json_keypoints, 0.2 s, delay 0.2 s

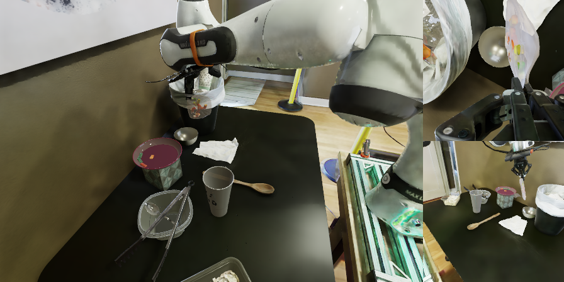R 734 -99 307, 25 -24 -94, -39 86 -33, 5. Camera 359 558 645, 32 -74 -60, -93 -38 -2
{"arm": {"points": [704.1, -70.0, 419.5, 739.0, -110.1, 311.1, 729.2, -88.3, 302.9]}}

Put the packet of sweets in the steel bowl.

{"arm": {"points": [732.5, -39.9, 390.1, 771.9, -81.0, 284.0, 761.7, -65.7, 276.2]}}
